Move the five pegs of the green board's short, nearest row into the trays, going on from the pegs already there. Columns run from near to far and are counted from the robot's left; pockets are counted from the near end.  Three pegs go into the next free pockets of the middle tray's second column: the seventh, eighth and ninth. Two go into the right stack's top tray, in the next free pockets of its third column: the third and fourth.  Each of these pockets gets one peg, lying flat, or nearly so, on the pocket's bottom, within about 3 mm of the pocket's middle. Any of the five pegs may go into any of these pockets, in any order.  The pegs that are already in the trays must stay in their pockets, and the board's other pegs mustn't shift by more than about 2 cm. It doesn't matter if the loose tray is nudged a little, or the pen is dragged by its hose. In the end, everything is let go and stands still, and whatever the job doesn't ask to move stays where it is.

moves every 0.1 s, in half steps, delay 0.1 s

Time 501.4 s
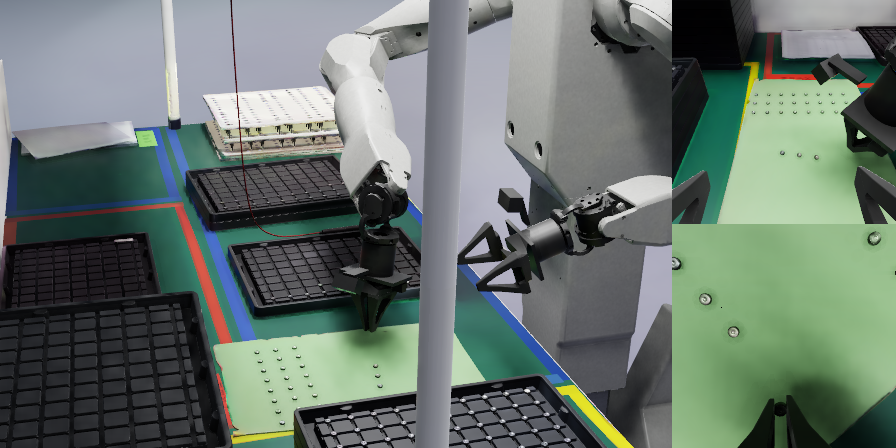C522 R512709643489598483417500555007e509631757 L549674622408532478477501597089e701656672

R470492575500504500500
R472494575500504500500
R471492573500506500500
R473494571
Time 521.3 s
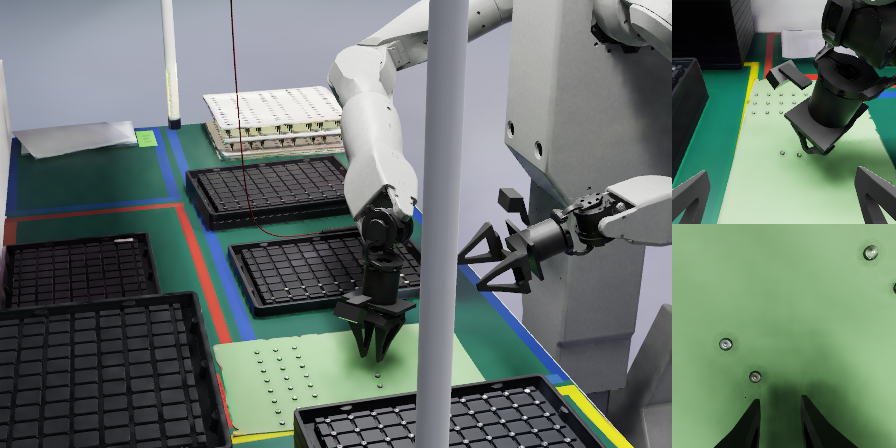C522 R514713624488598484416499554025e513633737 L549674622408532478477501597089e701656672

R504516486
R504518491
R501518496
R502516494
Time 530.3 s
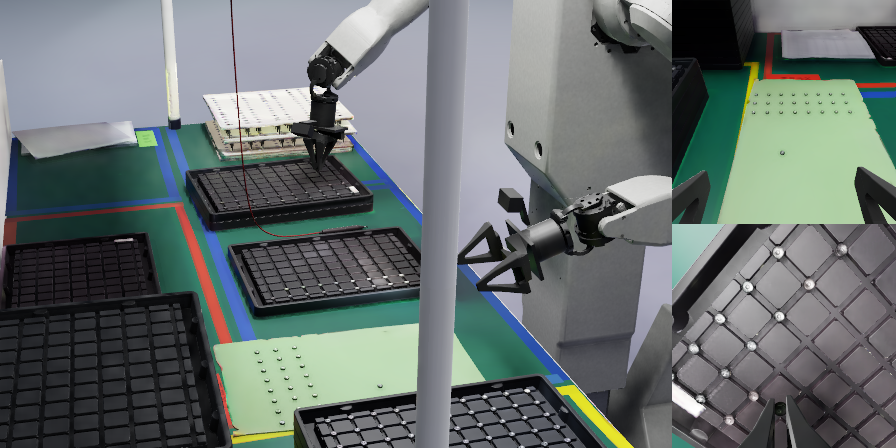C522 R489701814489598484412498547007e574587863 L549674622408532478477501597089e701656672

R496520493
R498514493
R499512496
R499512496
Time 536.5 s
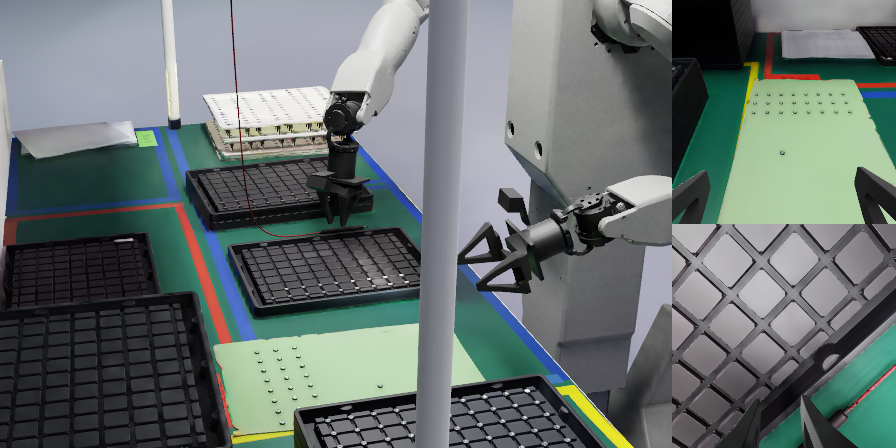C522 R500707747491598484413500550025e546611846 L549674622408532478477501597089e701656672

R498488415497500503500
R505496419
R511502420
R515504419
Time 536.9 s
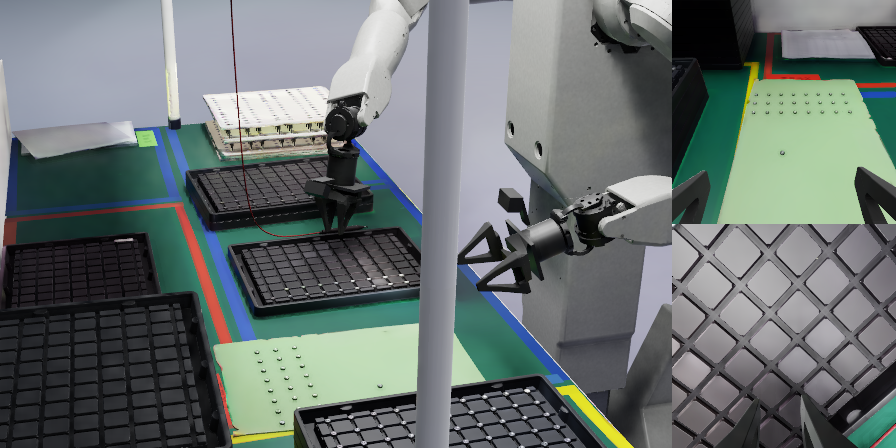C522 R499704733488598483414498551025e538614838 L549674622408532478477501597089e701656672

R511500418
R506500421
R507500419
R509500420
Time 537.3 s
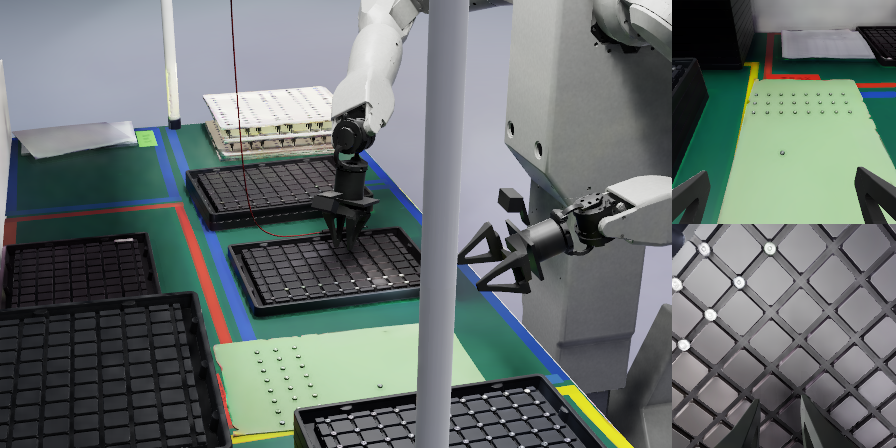C522 R503706717489598483414499550025e529621826 L549674622408532478477501597089e701656672

R511500420500500500500e457516435
R513502419e456512431
R511500418
R499492415
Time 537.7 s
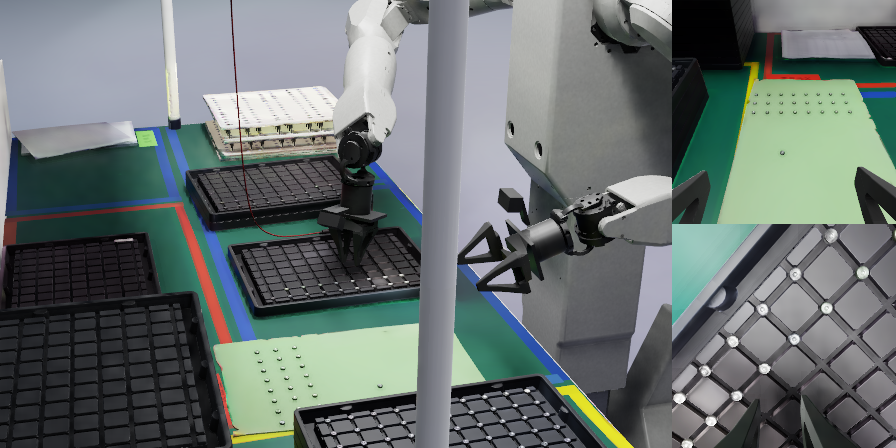C522 R506708705491598484414500551025e523625816 L549674622408532478477501597089e701656672

R505496417
R509500418498500499500e463504426
R511500418e462498424
R505496419
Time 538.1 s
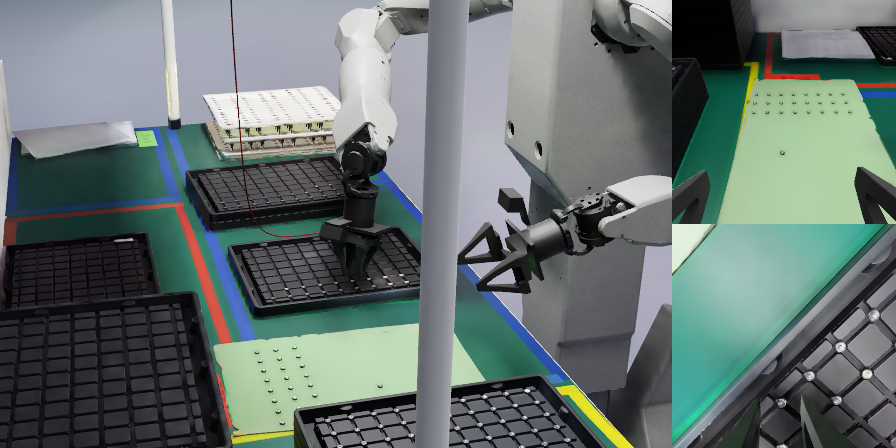C522 R507708689490598483414500551025e518629803 L549674622408532478477501597089e701656672

R499492415499502504500
R507498419
R513500419e473494421
R513500419e474488419
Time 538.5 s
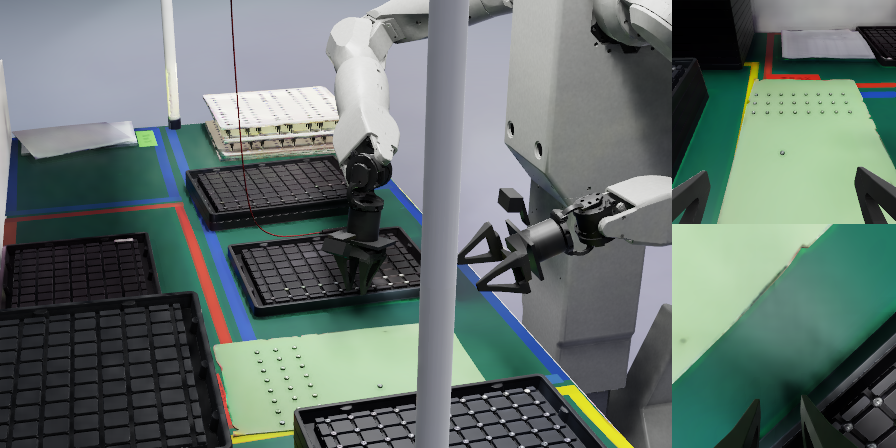C522 R509708673489598484415499552025e512630787 L549674622408532478477501597089e701656672

R505494419
R500488413
R507496417
R513502421
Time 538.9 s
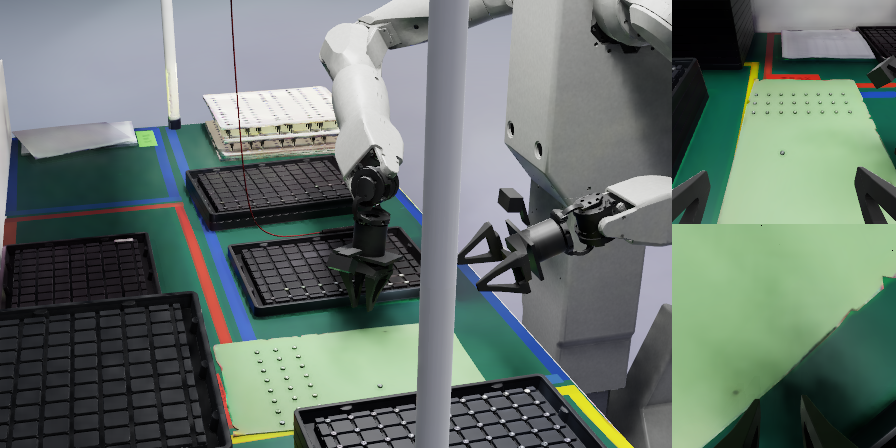C522 R510709658489598483415499552025e509630772 L549674622408532478477501597089e701656672

R513500421498502499500e494494420
R513500421e494492420
R510498422
R505494417
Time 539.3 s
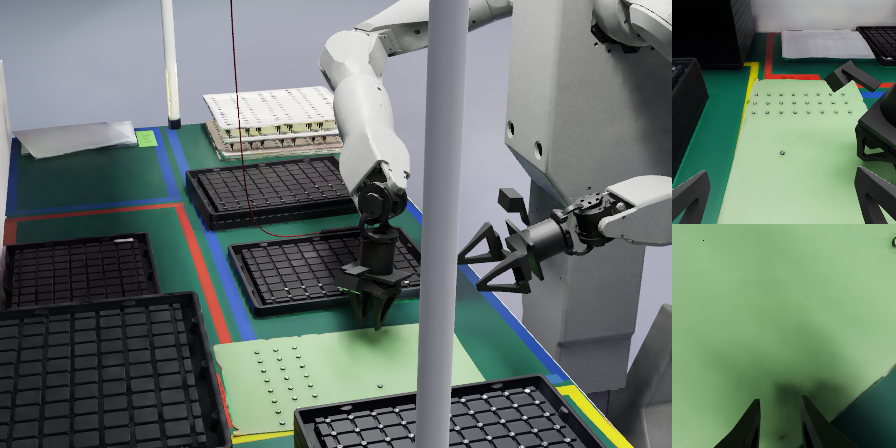C522 R513711644490598484415500553025e509631757 L549674622408532478477501597089e701656672

R509498418
R513502421
R514502421
R516504424
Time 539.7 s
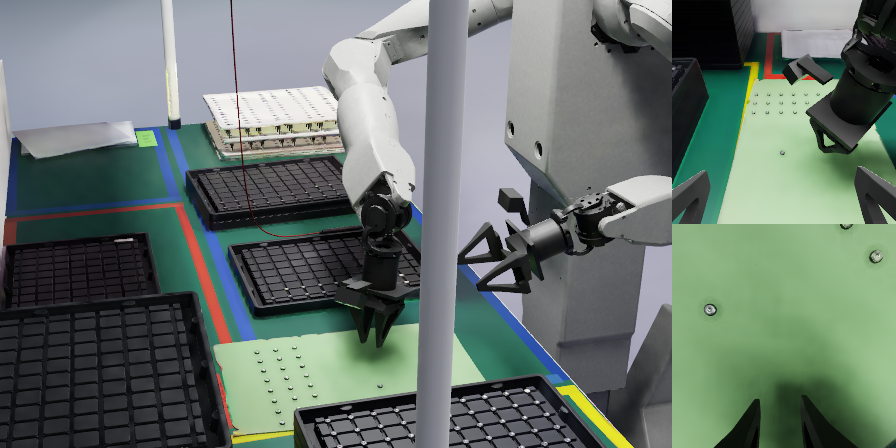C522 R513710631488598483416499554025e511631745 L549674622408532478477501597089e701656672

R513502450
R511508459
R503516466
R500520467
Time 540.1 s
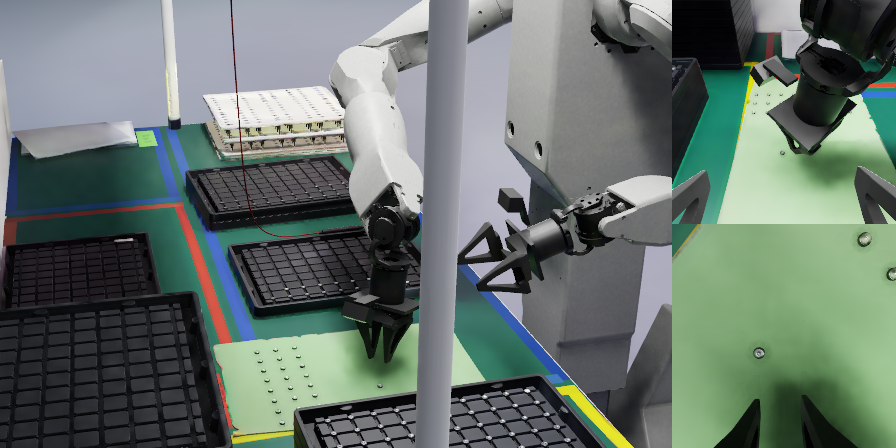C522 R516711619489598483416500554025e514633733 L549674622408532478477501597089e701656672

R508514471
R507514481
R505516489
R504516493
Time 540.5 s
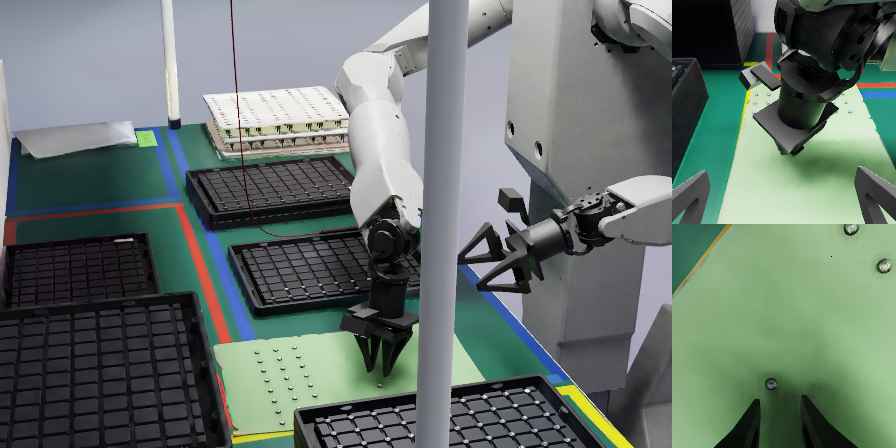C522 R516714614489598482416500554025e517634728 L549674622408532478477501597089e701656672

R500516494
R500514494
R502514492
R504512493
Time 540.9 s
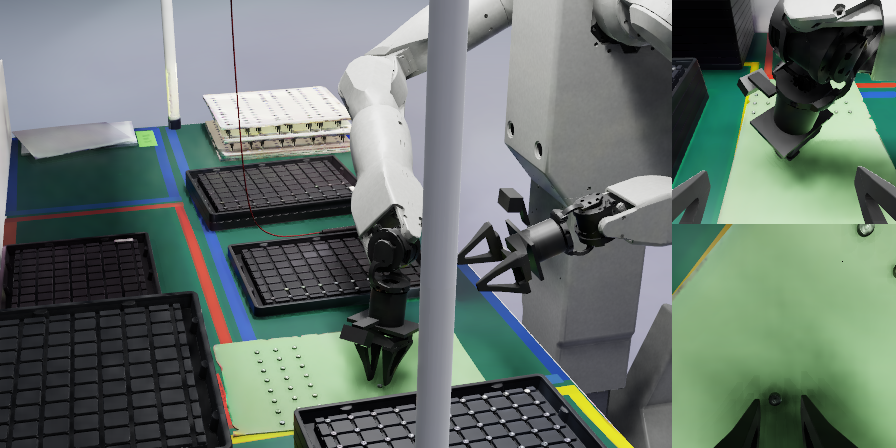C522 R516717613489598483416500554025e518635726 L549674622408532478477501597089e701656672

R501508496
R502502499e506510500
Re506510502
R501504502
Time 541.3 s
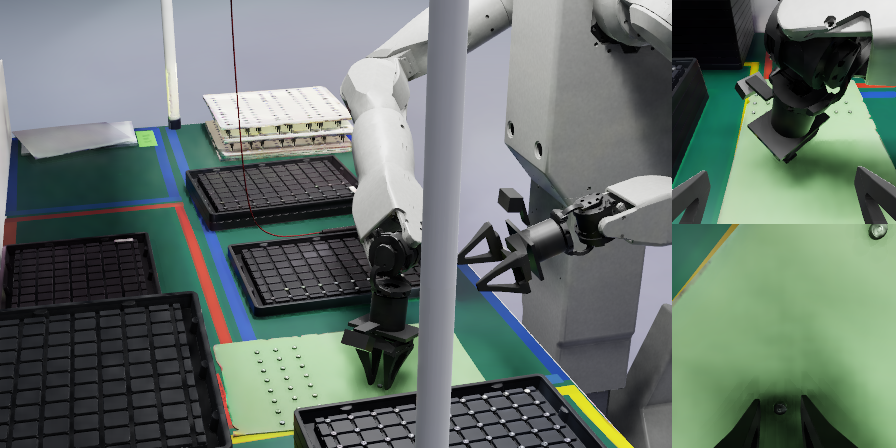C522 R516718612489598482415500553025e519636725 L549674622408532478477501597089e701656672

hold
hold
hold
R498500501500502500480
R500500500500502500480
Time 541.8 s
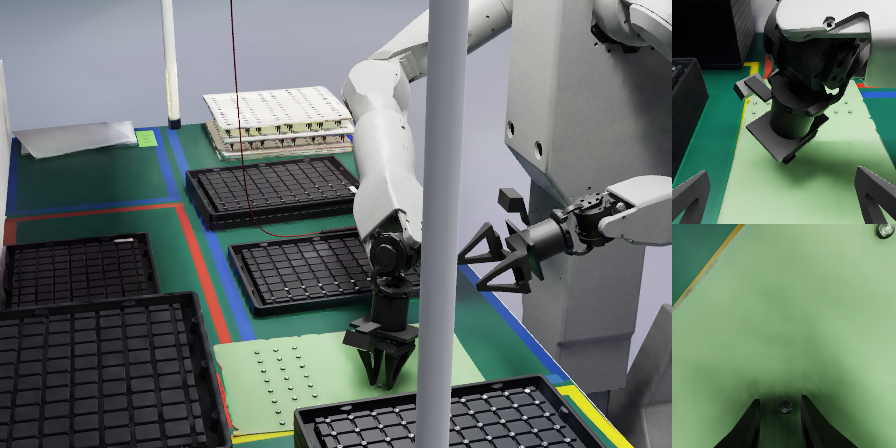C522 R517718612489598482415500553025e520636725 L549674622408532478477501597089e701656672

R499498502500502500490
R500494500
R500496500
hold
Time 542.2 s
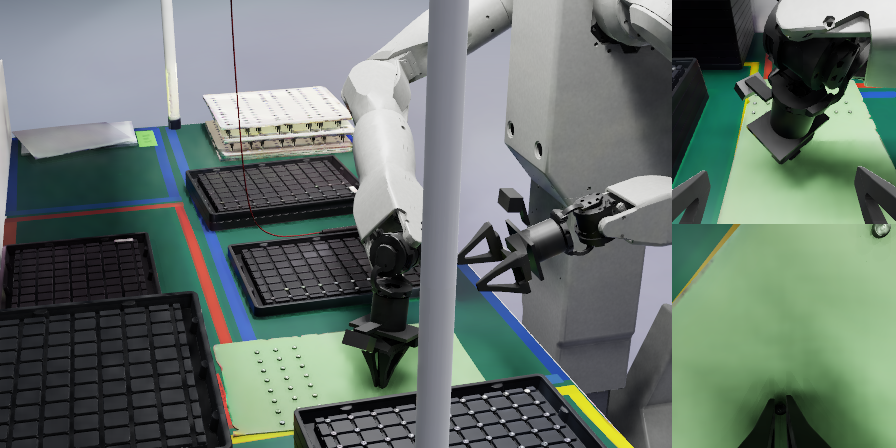C522 R516718612489598483416500554007e520637726 L549674622408532478477501597089e701656672

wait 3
R499484502
R499472504
R493460525
R488454544
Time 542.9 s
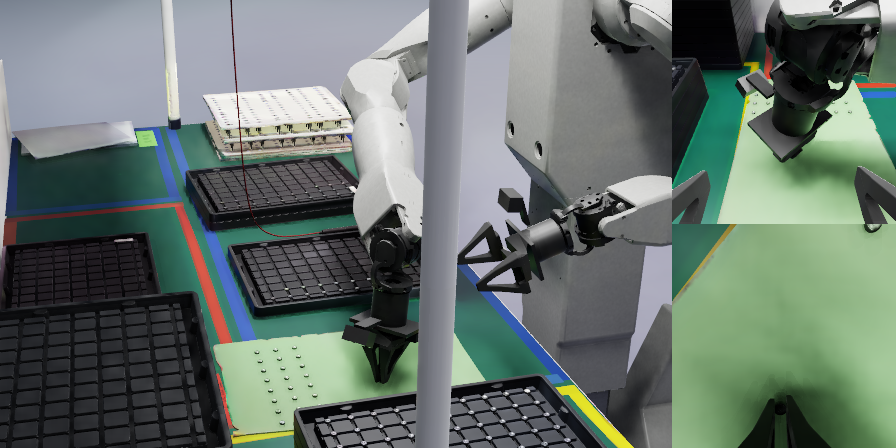C522 R517716613489598483416500554007e518636728 L549674622408532478477501597089e701656672

R481464565499498502500
R476480576e463472571
R477490581e467472572
R479494579
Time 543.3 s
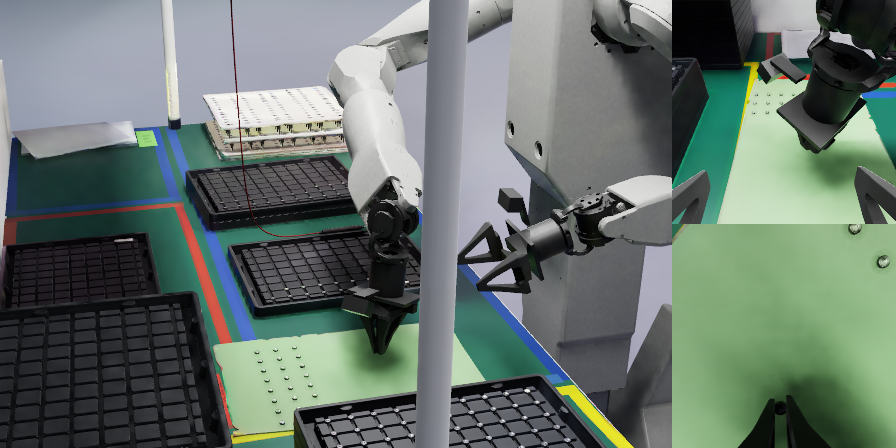C522 R515709625489598483415500553007e513632739 L549674622408532478477501597089e701656672

R480492577
R484492576
R484494576
R482496578500498500500
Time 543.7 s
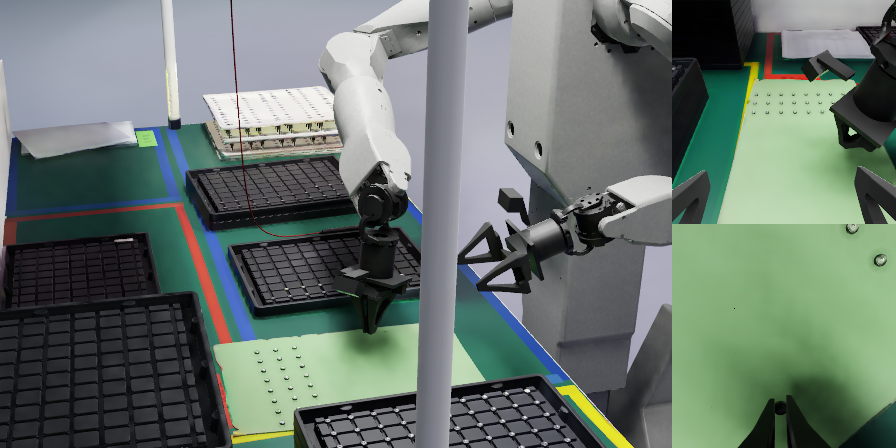C522 R512708639489598483415500553007e509629753 L549674622408532478477501597089e701656672

R484496578
R484496576
R484496576
R486496579
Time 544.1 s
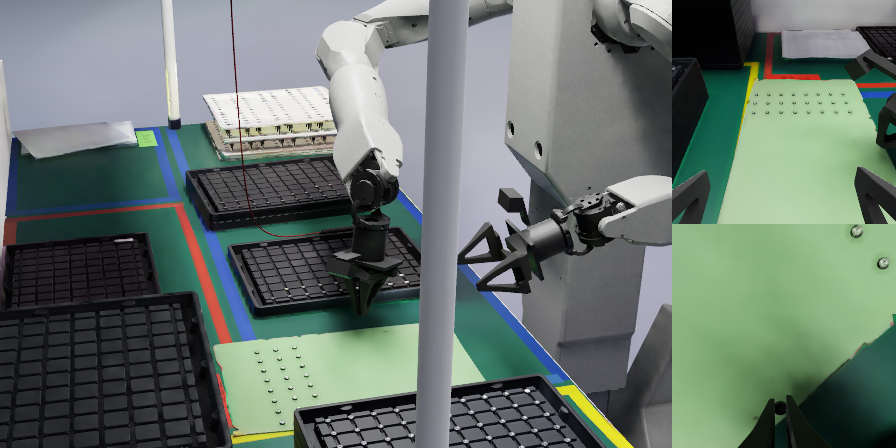C522 R510707654489598482415500553007e507627767 L549674622408532478477501597089e701656672

R486496579
R483494580
R483494580
R484494578500498500500
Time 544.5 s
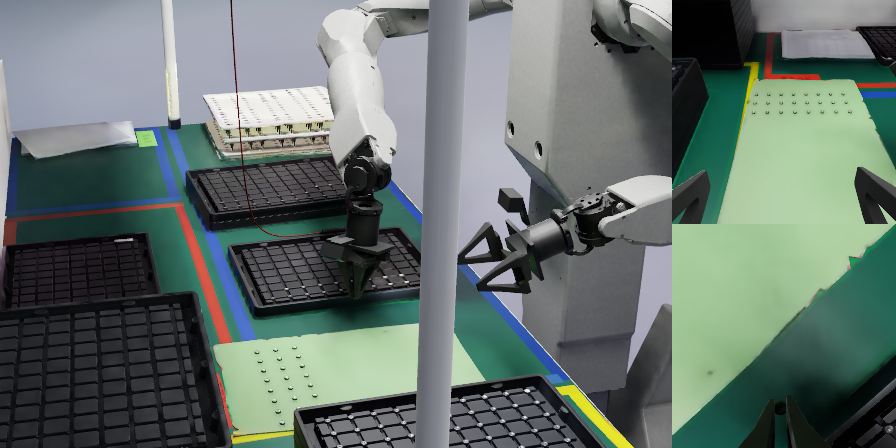C522 R507707668489598482415500553007e508624781 L549674622408532478477501597089e701656672

R484496578
R486496579e525498577
R486496579e529502578
R487498579
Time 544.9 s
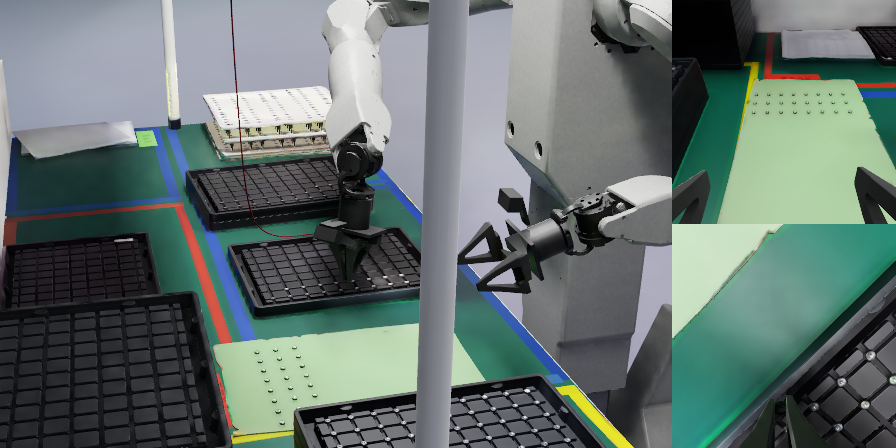C522 R503705683488598482414499551007e511621796 L549674622408532478477501597089e701656672

R495504583
R491500580502498499500
R488496577e537494572
R487496579e543496573
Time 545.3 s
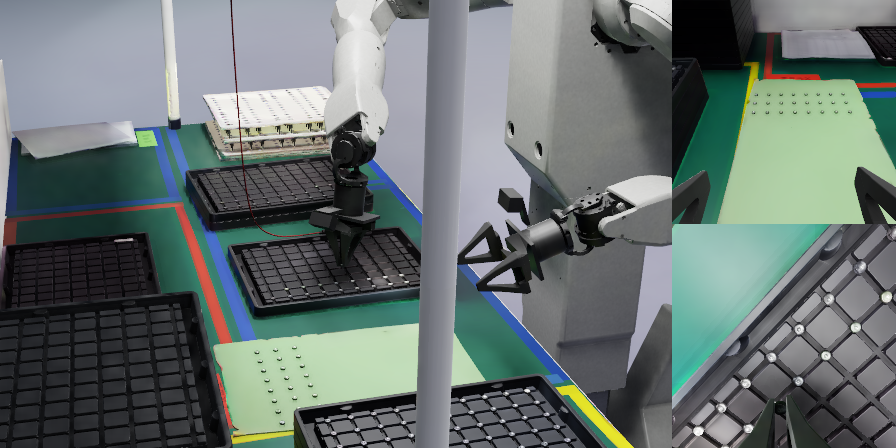C522 R502705698489598483414499551007e516619809 L549674622408532478477501597089e701656672

R487496579
R496506586
R493500583
R487496579500498500500
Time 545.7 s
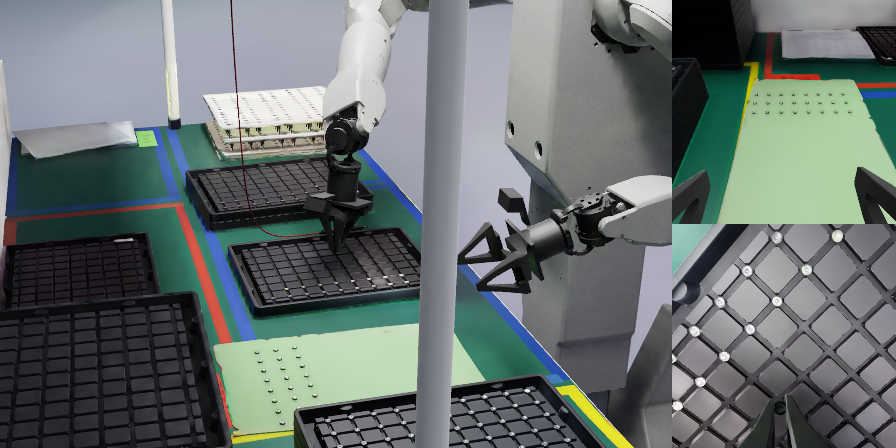C522 R499704712489598482414499550007e523616822 L549674622408532478477501597089e701656672

R487496579e548486562
R483494580e551488559
R487496579
R502506585
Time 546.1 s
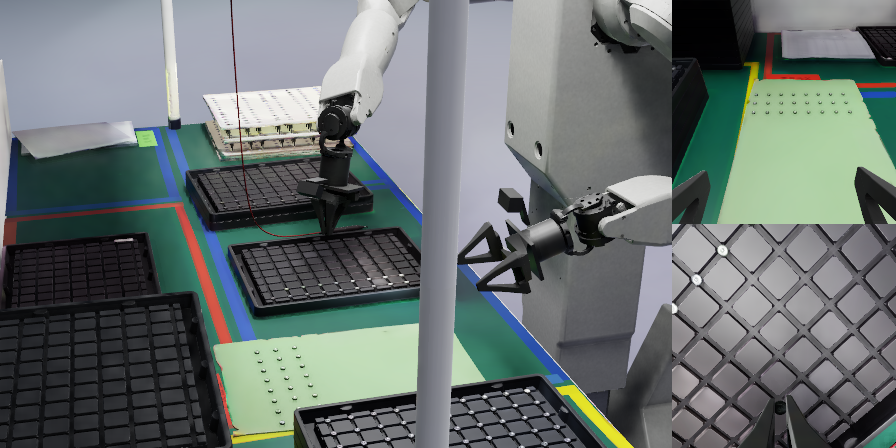C522 R495702726488598481413499549007e531612833 L549674622408532478477501597089e701656672

R495500583
R486494579
R482492576501500502500e550482544
R482492576e551486542
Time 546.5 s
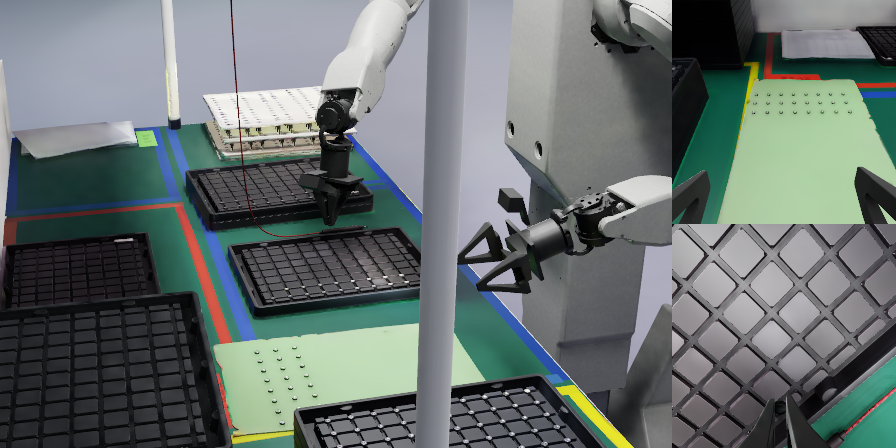C522 R495702742490598483413500549007e539607842 L549674622408532478477501597089e701656672

R489498580
R504510588
R495502583501500498500
R484494576
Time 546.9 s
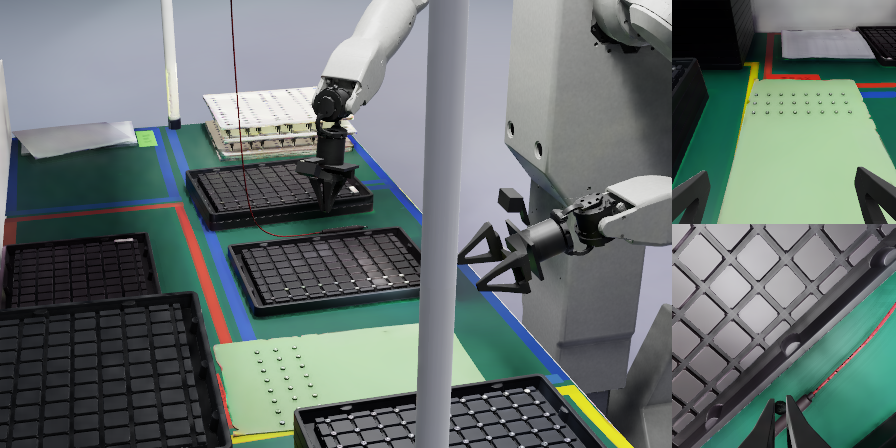C522 R494702756491598483412500548007e548603849 L549674622408532478477501597089e701656672

R477490579
R482492578e547484527
R486494579e545486524
R493500583500498500500e545484524
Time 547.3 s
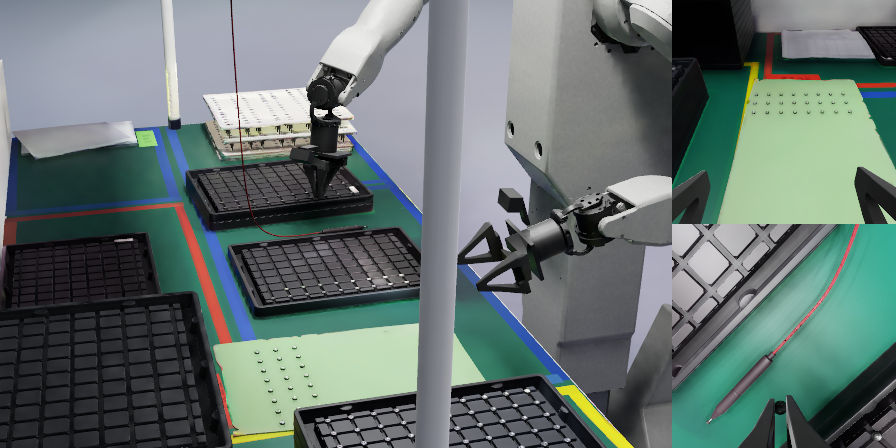C522 R489699769489598482412499547007e555599855 L549674622408532478477501597089e701656672

R500510593
R500510593
R489498580
R487494575
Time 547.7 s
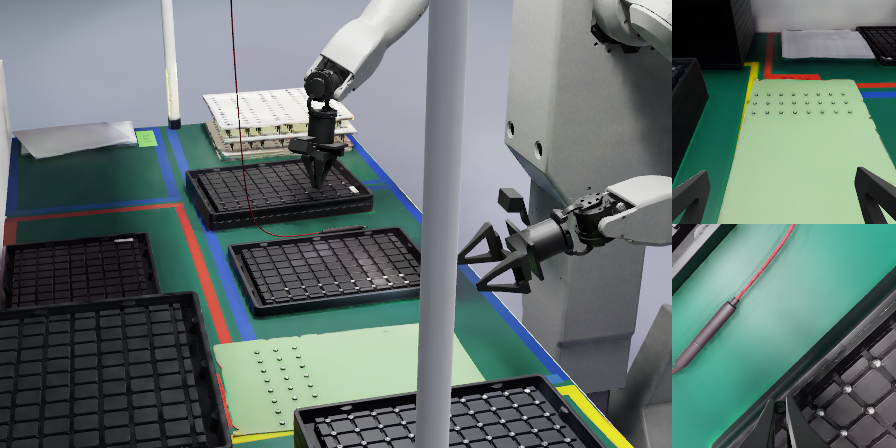C522 R489700785490598482412500547007e563595859 L549674622408532478477501597089e701656672

R485494575
R486496579502498501500
R486496579
R490496547
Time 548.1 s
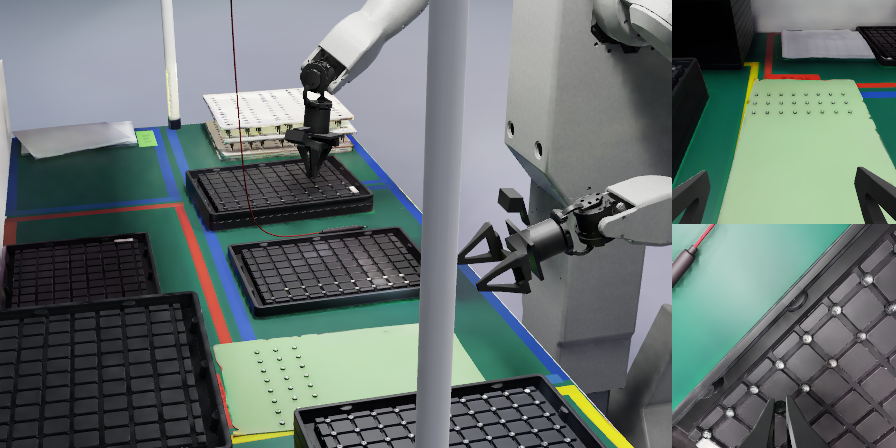C522 R486699799490598482411500546007e568592861 L549674622408532478477501597089e701656672

R489506541
R488514538
R489518534
R492524523
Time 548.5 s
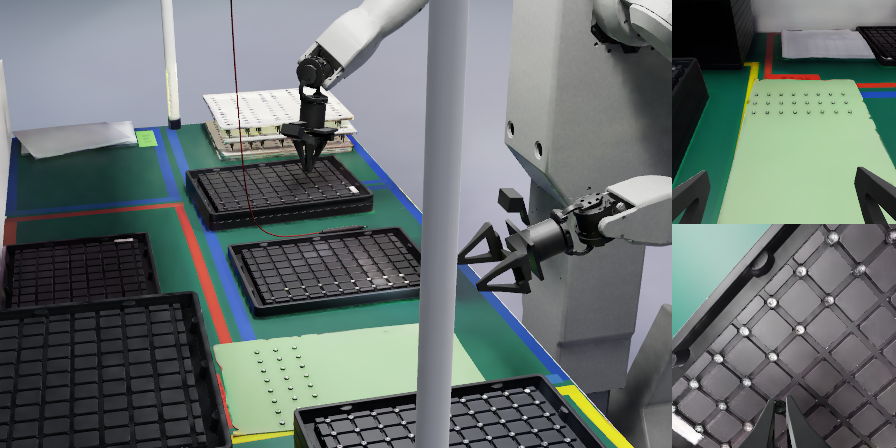C522 R483700809489598482411499546007e569590862 L549674622408532478477501597089e701656672

R495528505
R498528493
R498524491
R495520495
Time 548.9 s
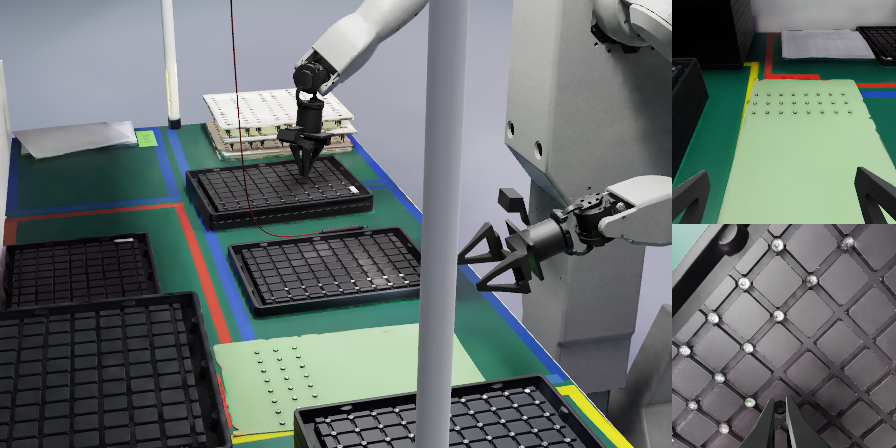C522 R482704812489598483412498547007e568592861 L549674622408532478477501597089e701656672

R497514495
R499512498
R499512498
R499516498
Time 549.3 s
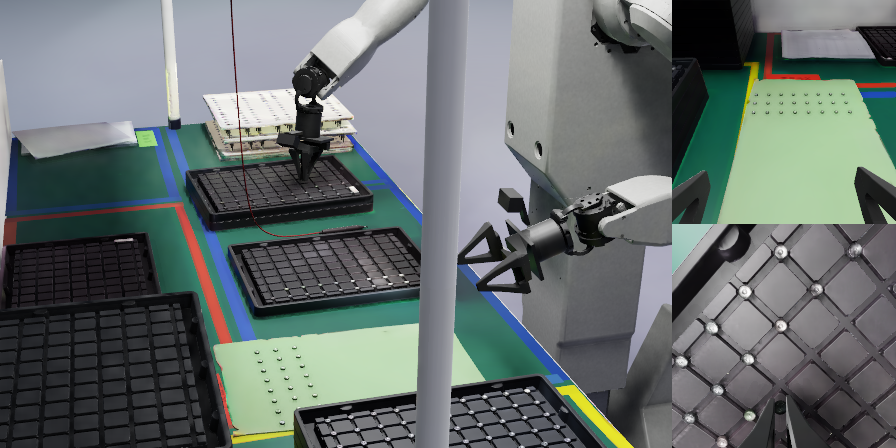C522 R481706811489598483411498546007e567593860 L549674622408532478477501597089e701656672

R499518496
R502512494
R502506494
R502502494
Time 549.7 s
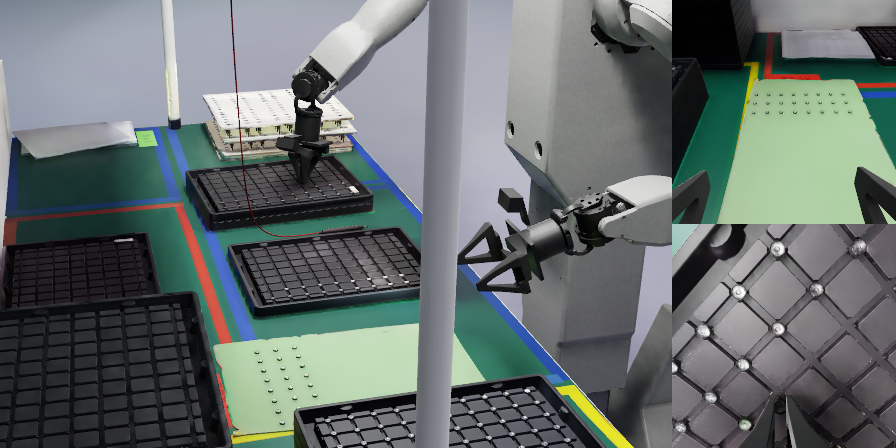C522 R481708811490598483411499546007e566594860 L549674622408532478477501597089e701656672

R501502496
R501502496
hold
R501502496
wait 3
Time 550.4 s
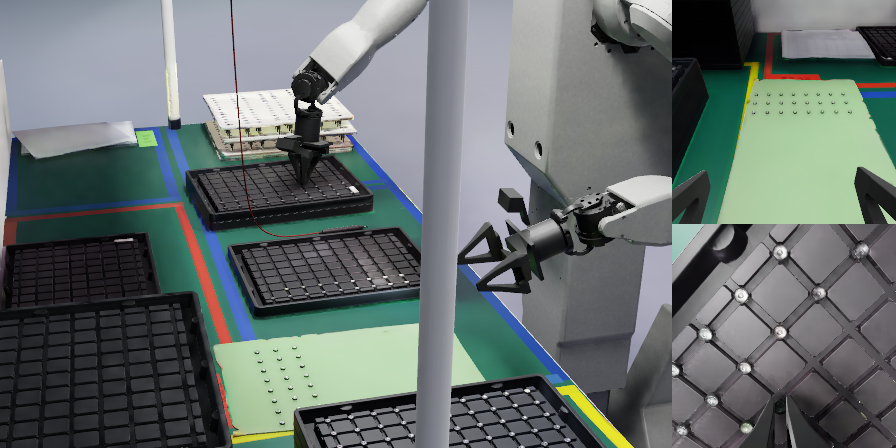C522 R481708810490598483411499546007e565594860 L549674622408532478477501597089e701656672

hold
R500506500
R499510498
R500510500
R500504500
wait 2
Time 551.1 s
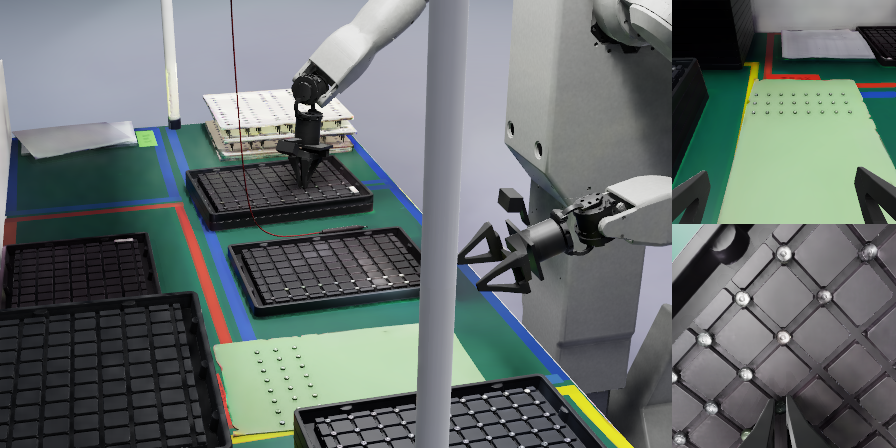C522 R481710810490598483411499546007e565595859 L549674622408532478477501597089e701656672

hold
hold
R498498501
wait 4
R500500500500500500519
R500500500500500500519
R500500500500500500514
hold
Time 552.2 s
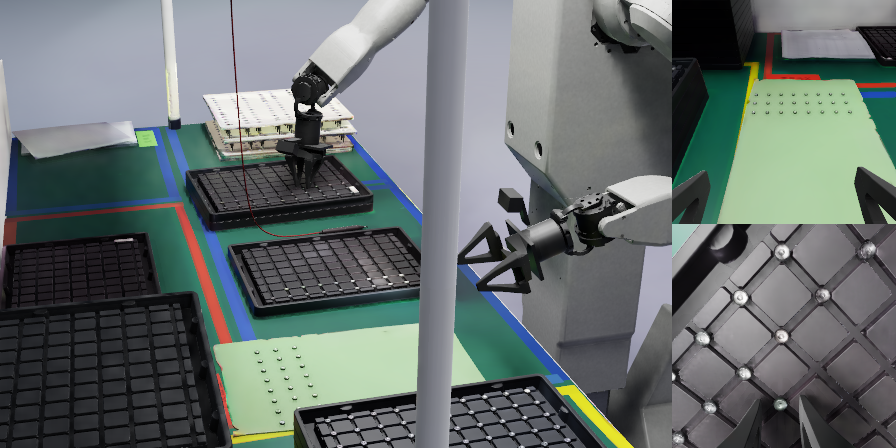C522 R481710810490598483411499546024e565595859 L549674622408532478477501597089e701656672

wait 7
R498482499
R500464500
R499428502
R495398503
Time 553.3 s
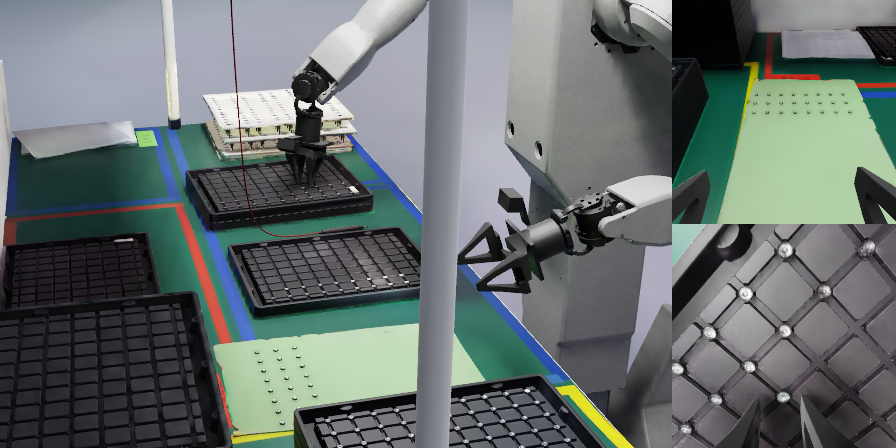C522 R482707810491598483411500546025e566593860 L549674622408532478477501597089e701656672

R493426504
R496472507
R504502501
R508508500
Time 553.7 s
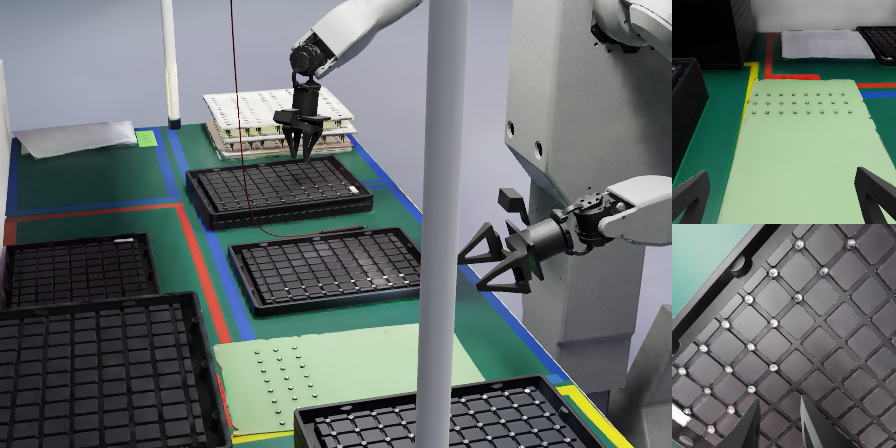C522 R480694810489598482411498546025e570589862 L549674622408532478477501597089e701656672

hold
hold
hold
hold
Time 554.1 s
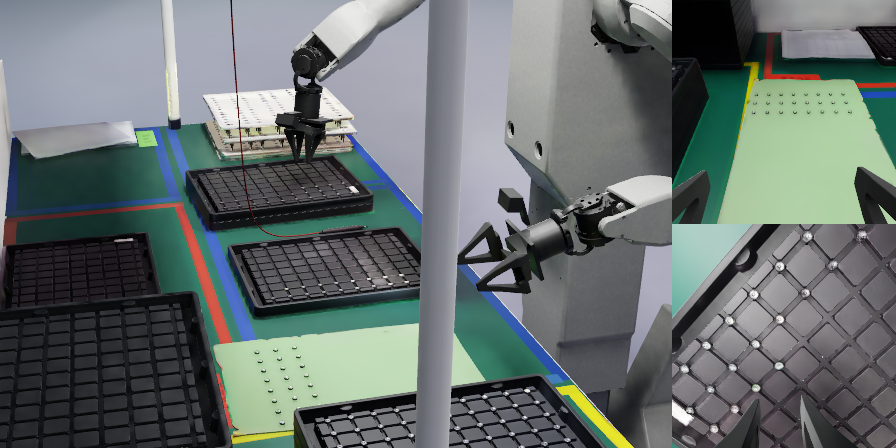C522 R481695810490598482411499546025e570589862 L549674622408532478477501597089e701656672

hold
hold
hold
hold
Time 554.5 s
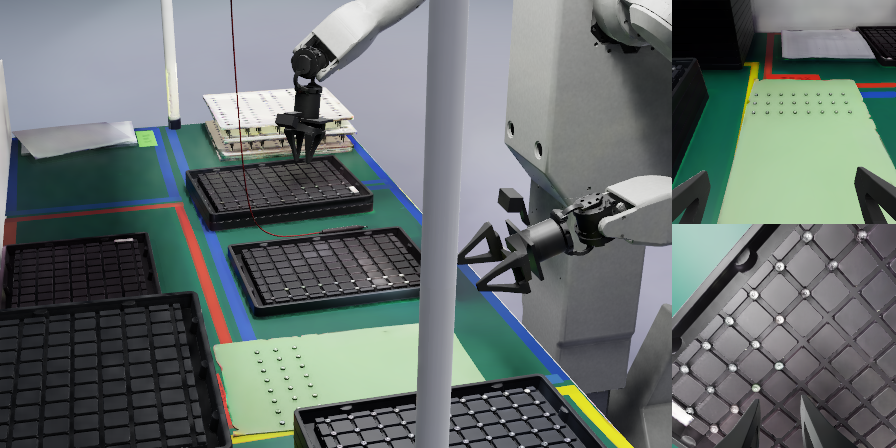C522 R481695810490598482411499546025e570589862 L549674622408532478477501597089e701656672

hold
hold
hold
hold
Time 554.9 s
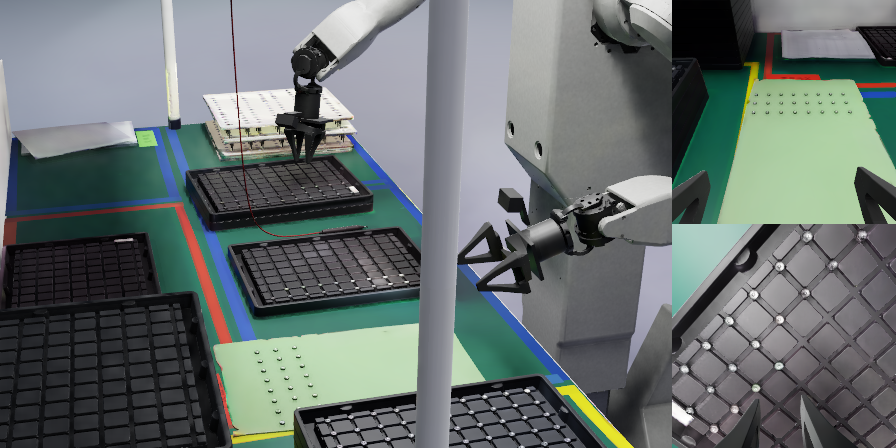C522 R481695810490598482411499546025e570589862 L549674622408532478477501597089e701656672

hold
hold
hold
hold
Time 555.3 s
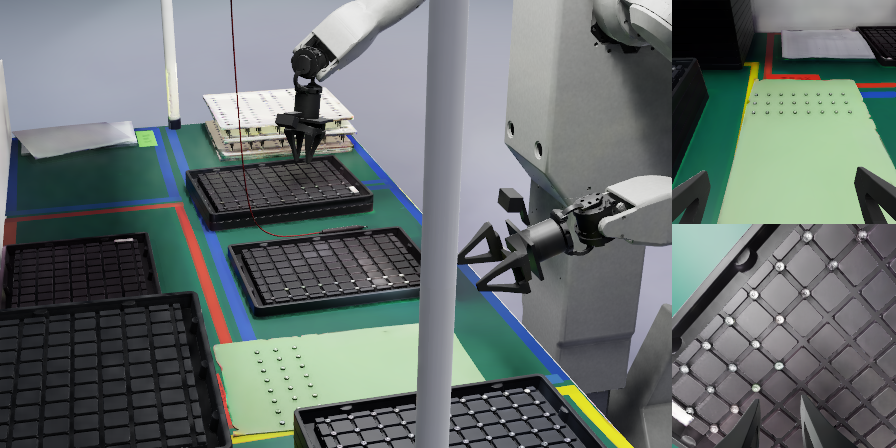C522 R481695810490598482411499546025e570589862 L549674622408532478477501597089e701656672

done
